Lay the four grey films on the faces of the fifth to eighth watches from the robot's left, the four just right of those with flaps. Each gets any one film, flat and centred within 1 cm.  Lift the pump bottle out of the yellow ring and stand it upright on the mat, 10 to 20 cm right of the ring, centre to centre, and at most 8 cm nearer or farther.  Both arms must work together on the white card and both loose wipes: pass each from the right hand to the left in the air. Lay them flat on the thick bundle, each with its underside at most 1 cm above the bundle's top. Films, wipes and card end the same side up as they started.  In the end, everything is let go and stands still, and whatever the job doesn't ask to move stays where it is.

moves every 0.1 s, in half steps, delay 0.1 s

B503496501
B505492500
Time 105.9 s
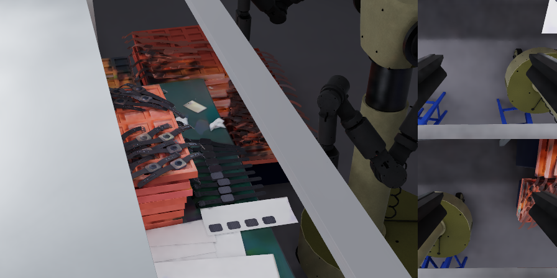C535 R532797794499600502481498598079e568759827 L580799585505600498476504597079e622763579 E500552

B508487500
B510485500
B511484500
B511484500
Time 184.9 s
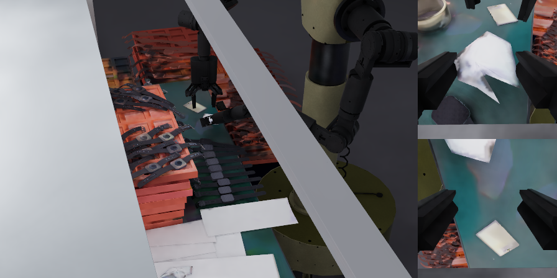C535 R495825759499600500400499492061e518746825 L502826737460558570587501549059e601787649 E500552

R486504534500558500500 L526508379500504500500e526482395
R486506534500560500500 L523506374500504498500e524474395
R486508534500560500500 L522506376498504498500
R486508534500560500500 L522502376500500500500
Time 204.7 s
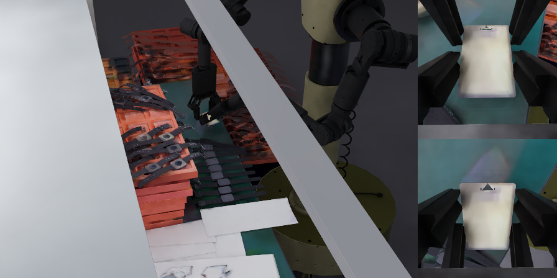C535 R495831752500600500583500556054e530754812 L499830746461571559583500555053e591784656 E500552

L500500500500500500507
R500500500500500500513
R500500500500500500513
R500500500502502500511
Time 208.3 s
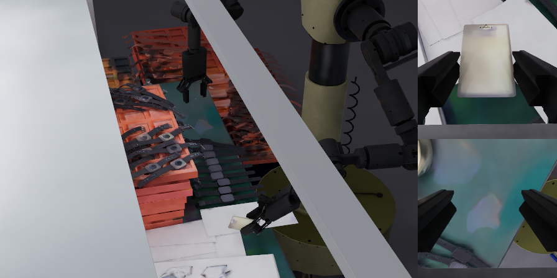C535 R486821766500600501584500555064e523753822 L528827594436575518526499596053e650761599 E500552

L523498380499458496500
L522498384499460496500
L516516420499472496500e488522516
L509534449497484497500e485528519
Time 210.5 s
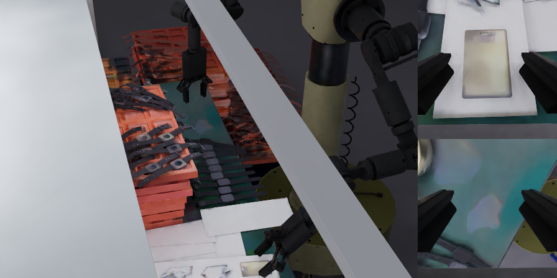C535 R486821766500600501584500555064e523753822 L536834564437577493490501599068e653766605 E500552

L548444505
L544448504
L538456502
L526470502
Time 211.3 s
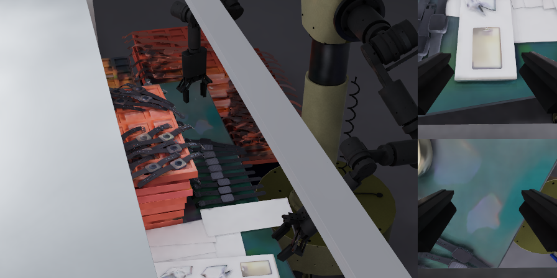C535 R486821766500600501584500555064e523753822 L547821566437578493489500599068e662762606 E500552

hold
hold
hold
hold
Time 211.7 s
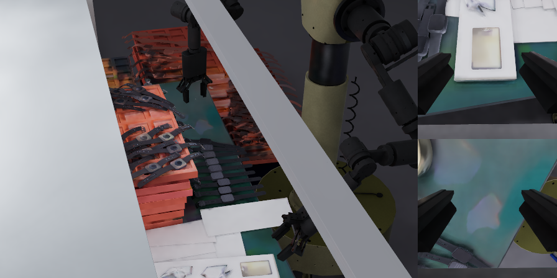C535 R486821766500600501584500555064e523753822 L547821566437578493490500599068e661762607 E500552

hold
hold
hold
hold
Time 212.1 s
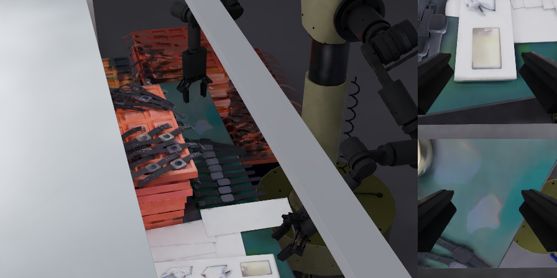C535 R486821766500600501584500555064e523753822 L547821566437578493489500599068e661762607 E500552

hold
hold
hold
hold
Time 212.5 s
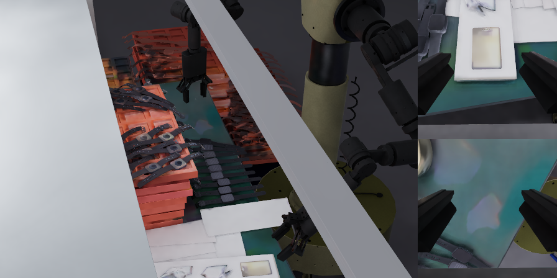C535 R486821766500600501584500555064e523753822 L547821566437578493490500599068e661762607 E500552

done
